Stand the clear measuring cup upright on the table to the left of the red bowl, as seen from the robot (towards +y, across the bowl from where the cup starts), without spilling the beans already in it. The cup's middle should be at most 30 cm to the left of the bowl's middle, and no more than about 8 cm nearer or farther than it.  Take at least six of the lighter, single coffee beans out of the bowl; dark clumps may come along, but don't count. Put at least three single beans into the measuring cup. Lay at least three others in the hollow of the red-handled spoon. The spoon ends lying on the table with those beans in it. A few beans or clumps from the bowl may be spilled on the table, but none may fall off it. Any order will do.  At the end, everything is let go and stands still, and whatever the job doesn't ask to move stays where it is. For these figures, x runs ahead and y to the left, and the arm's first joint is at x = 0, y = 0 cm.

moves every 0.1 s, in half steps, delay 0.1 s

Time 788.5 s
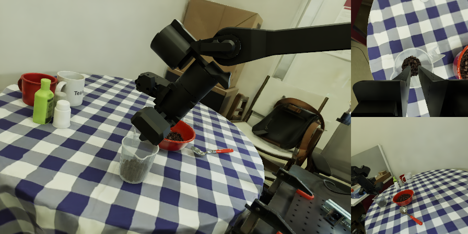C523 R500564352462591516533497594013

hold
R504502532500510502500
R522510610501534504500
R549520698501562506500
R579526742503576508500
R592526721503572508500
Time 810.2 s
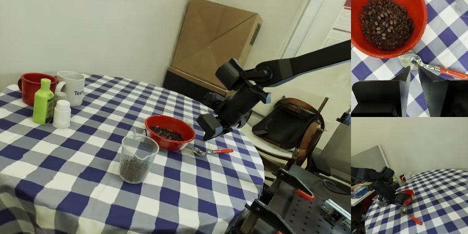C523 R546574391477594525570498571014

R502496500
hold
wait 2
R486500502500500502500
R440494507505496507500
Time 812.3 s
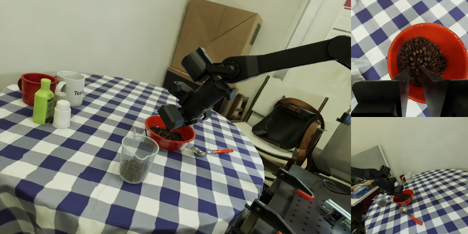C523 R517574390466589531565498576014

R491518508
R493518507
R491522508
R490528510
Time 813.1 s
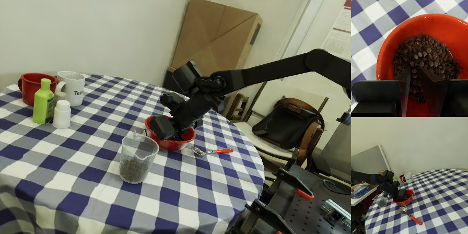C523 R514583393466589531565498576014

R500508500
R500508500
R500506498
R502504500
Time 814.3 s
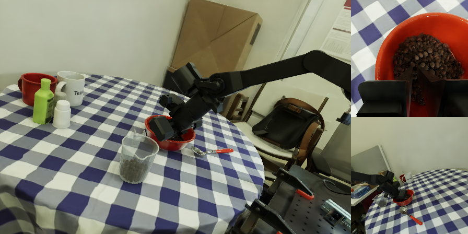C523 R513584393465589531564499577006

R504492497
R507478495
R508472490
R509468492
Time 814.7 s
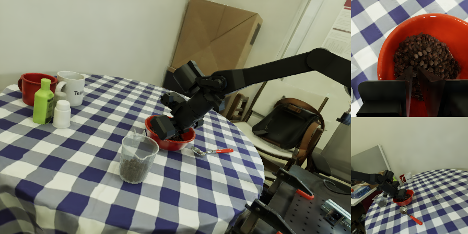C523 R514582392466589531564498577007

R507476495
R507476495
R507474493
R509472492
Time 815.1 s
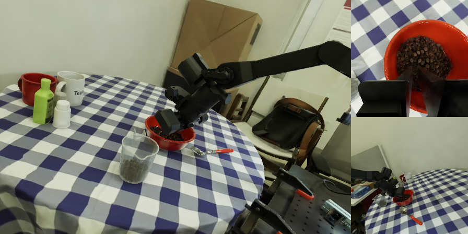C523 R516576391466589531564498577007

R506470491
R507476493
R503486495
R502496498
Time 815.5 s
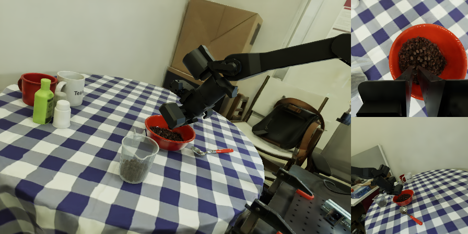C523 R517571389465589531564499577007

hold
hold
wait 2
R511498502500496500500
R546502510499490496500
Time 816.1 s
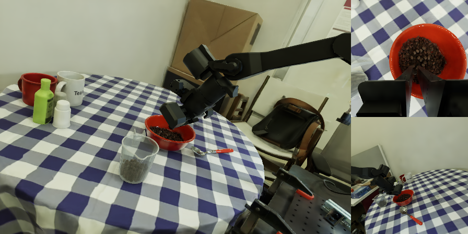C523 R518571389466589531564498577007

R585508511498480490500
R609510509498472490500
R613510498497470492500
R598508493497474496500
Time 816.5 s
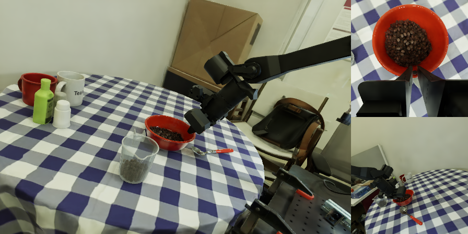C523 R535572391466591524552497585007

R563504491498484498500
R525502493500492500500
R504500497
hold
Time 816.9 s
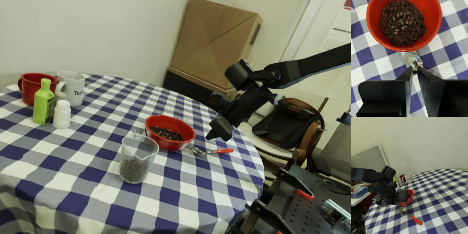C523 R546572390465592519544498590007

hold
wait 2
R494512501
R493522505
R491528508
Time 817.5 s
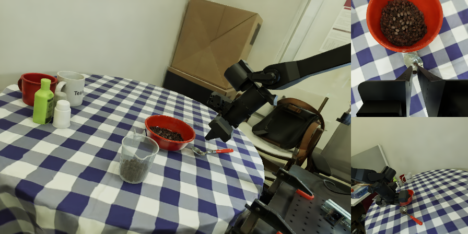C523 R546574390464591519543498590007

R489528506
R487526506
R489526506
R489526508
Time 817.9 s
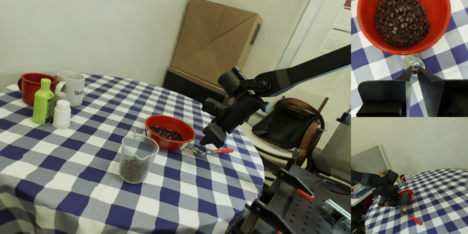C523 R544579391464591519543498590007

R493520505
R494512503
R496508501
R496508503
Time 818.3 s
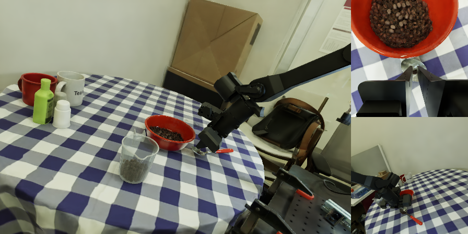C523 R542583392464591519543498590007

R496508503
R498506502500502498514
R500502500500502500508
hold
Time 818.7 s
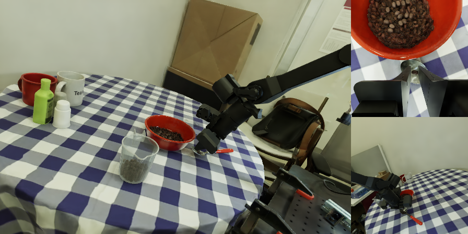C523 R542585392464592519543498590012

R500500500500500500495
R500500500500500500506
hold
hold
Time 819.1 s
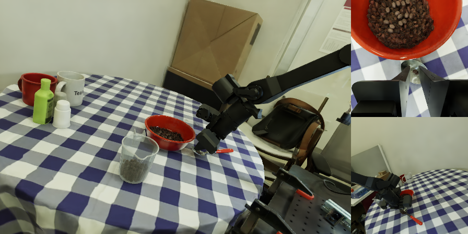C523 R542585392465591519544498590014

hold
R500490502
R504484499
R505476495
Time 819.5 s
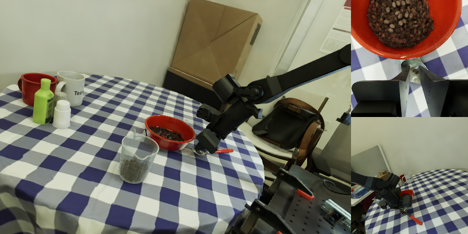C523 R542584392465591519544498590014

R509474494
R511474492
R511474492
R511474494
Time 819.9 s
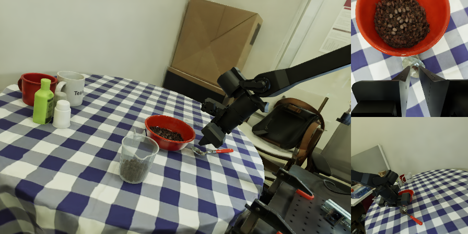C523 R544578391464591520544498590014

R511474492
R513474492
R509484494
R506496497
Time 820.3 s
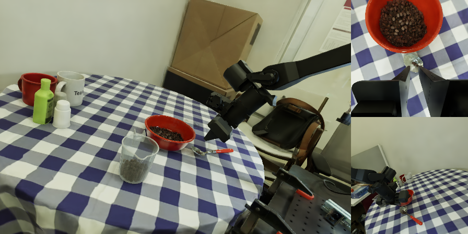C523 R546573390464591520544498590014

hold
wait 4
R500488500502504502500
R502460500508518509500
R506430497515534518500
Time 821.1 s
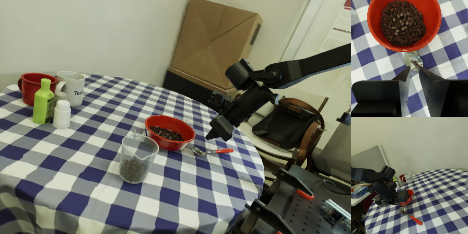C523 R546571389464591521546498589014

R509412494519544527500
R512416490517540529500
R509442492510528523500
R506476497504512509500
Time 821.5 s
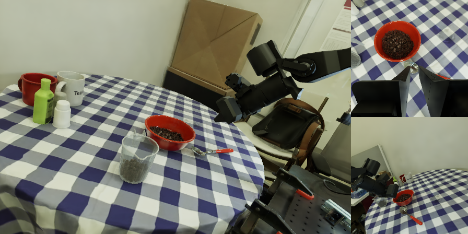C523 R547555389458581542568497573014

R502496500
hold
hold
hold
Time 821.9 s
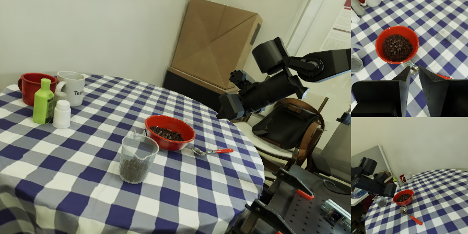C523 R547553389457579544570499571014

hold
hold
hold
hold
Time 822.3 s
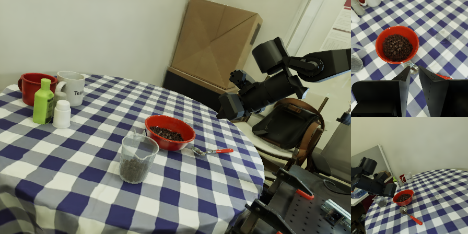C523 R547553389457579544570499571014

hold
hold
hold
hold
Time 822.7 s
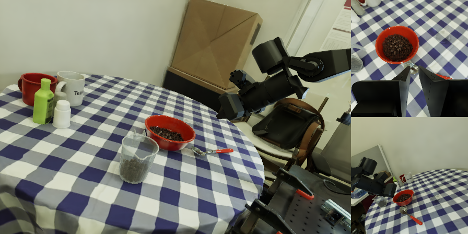C523 R547553389457579544570499571014

hold
hold
hold
hold
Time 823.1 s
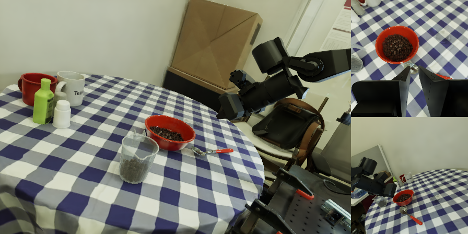C523 R547553389457579544570499571014

done
